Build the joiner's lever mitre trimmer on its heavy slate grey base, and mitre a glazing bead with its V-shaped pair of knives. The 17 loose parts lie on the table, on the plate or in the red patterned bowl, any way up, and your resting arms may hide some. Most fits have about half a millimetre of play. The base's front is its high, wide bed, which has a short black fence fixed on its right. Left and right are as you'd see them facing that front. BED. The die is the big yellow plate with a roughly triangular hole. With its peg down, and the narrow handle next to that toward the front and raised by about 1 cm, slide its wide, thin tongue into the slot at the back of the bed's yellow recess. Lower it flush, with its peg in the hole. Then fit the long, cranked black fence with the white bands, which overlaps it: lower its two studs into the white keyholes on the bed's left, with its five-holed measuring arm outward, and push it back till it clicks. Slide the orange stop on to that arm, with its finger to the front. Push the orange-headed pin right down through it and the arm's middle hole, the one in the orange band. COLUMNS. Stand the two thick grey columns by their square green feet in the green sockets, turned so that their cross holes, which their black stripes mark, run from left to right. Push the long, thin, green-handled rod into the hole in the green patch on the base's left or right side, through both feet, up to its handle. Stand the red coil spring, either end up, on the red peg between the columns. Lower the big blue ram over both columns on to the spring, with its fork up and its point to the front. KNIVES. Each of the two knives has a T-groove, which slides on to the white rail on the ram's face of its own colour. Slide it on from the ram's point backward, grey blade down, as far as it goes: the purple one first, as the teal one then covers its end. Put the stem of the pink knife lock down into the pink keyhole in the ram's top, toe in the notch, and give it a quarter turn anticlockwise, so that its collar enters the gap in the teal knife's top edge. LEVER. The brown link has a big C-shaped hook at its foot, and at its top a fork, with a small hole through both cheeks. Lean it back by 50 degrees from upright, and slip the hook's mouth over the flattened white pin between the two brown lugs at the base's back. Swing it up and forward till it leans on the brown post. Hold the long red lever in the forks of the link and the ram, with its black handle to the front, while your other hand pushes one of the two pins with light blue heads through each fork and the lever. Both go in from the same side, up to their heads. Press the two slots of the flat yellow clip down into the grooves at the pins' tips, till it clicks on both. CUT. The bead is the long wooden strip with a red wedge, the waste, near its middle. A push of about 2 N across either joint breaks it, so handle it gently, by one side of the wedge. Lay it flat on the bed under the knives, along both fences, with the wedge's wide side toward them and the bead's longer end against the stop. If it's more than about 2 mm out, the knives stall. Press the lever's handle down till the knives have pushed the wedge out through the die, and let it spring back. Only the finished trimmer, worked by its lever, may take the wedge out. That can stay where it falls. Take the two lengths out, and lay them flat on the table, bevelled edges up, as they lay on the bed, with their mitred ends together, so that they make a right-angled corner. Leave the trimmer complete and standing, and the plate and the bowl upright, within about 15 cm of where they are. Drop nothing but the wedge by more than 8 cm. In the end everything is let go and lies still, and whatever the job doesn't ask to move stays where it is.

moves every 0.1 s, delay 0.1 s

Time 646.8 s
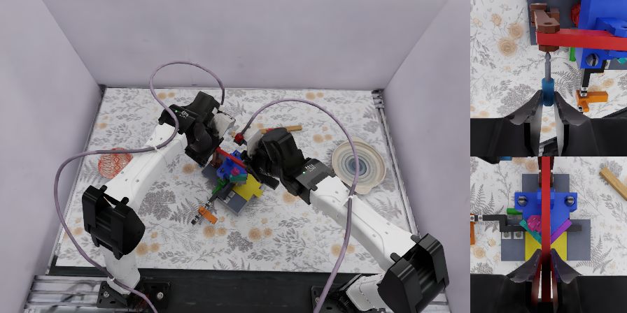C563 R508682337442565548563498578010 L476689344517596521578499437012

hold
L499499496
L499499497
L500498499
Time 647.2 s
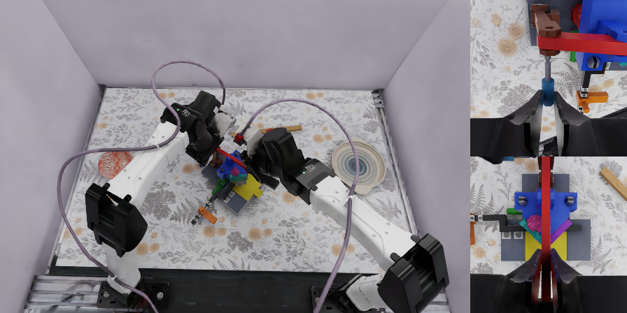C563 R508682337442565548563498578010 L476689344516597519578499437012

hold
L501500501
L502501501
L502502502
